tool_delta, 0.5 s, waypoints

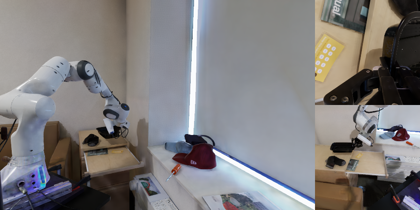R -362 450 1405, -39 79 48, -49 -61 62, 13. Camera 530, 0 13 99, 100 -3 0

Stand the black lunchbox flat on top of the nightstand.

R461548566503494506501
